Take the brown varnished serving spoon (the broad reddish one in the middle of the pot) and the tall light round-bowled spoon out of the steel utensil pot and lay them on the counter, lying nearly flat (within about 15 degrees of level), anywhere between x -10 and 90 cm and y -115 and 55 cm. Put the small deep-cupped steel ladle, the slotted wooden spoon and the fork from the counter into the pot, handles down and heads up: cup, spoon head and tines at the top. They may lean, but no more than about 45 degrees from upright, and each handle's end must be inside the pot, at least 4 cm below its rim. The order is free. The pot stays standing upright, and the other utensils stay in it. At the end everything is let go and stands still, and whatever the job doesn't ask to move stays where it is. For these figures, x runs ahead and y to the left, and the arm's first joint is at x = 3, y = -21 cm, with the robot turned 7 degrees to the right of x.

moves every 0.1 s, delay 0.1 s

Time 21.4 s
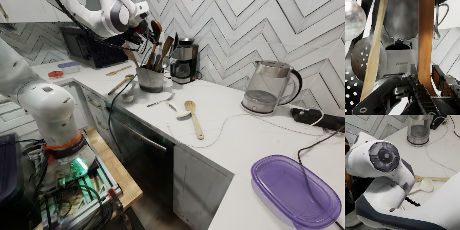C535 R477528479545563563426487566025e389474343

R481458523502493495490
R472471523499492497490
R452484518490491503490
R436494513483490509490
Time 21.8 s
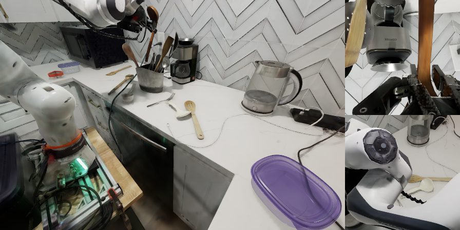C535 R472519484544561566421490561025e388474341

R418498508476489514490
R407498506474488517490
R401500506472487519490
R400502507471487520490
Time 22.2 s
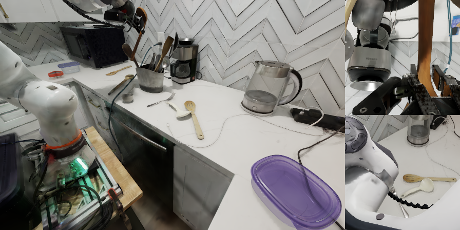C535 R449521485530581551418494556025e389474341

R403511511470487520490
R406520517470486519490
R413535524470486518490
R418547529471485517490
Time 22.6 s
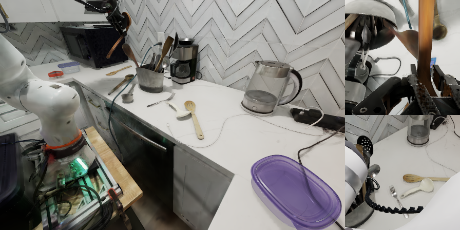C535 R423527484512595527413497549025e391474349

R428559533473486515490
R436566535474486514490
R446572536477487512490
R452574536479487511490
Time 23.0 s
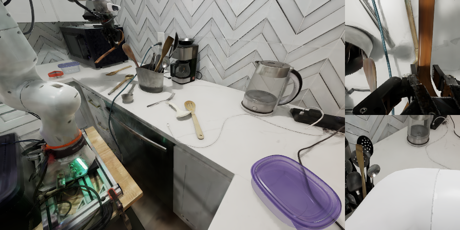C535 R407548491501600502409500540025e394476370

R455575536480487510490
R456575535480488509490
R457573535481488509490
R459572535482488508490
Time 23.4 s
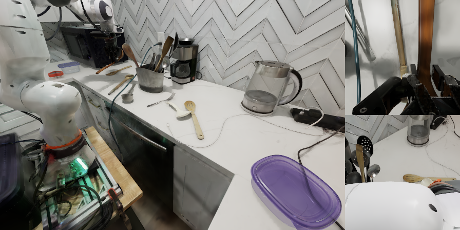C535 R398573500496599484405501531025e397485392

R466564530485490506490
R472557525487491505490
R479543517491493504490
R484531511495495503490
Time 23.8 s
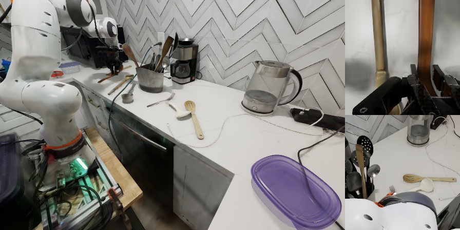C535 R392595506494596471403502525025e398496408

R487519507497496503490
R487511505499497502490
R487503505500497502490
R487499505500497502490
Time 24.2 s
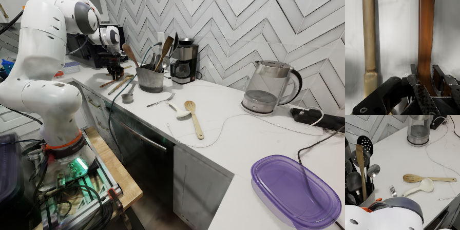C535 R391602506494595468403502524025e398501413

R487496505501497502490
R487495506501497502490
R487495506501497502515
R487495505501497502515
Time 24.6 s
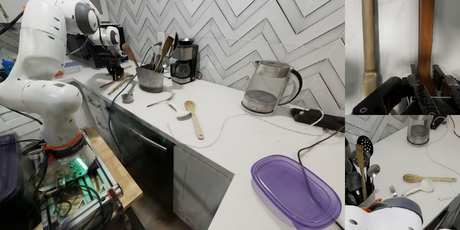C535 R391602507494595468403502524025e398502413

R488496504500498502515
R492498503500498502507
R496500501
hold
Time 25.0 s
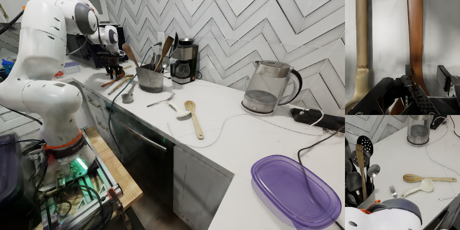C535 R388601508494595469402500521039e398502414

R500500498
R500500497
R500500497
R500500497
